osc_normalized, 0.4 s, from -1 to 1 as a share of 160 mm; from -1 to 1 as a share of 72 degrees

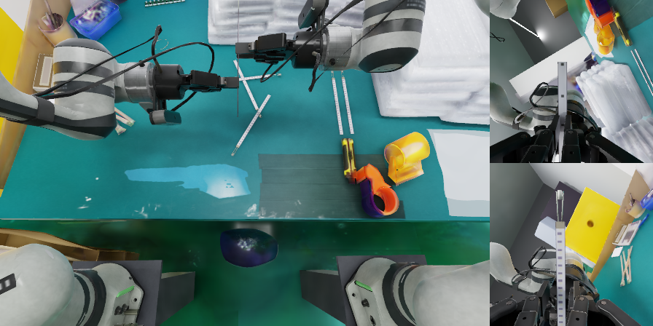R 497 -3 292, 2 100 0, 50 -1 -87, 32. L 438 17 257, -3 -100 0, 50 -2 -87, 10. Camera 67 -1 704, 37 -1 -93, -2 -100 0

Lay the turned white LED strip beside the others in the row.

[0.003, 0.005, 0.002, -0.004, 0.002, -0.001, 1.00, 0.000, 0.000, 0.000, 0.000, 0.000, 0.000, 1.00]
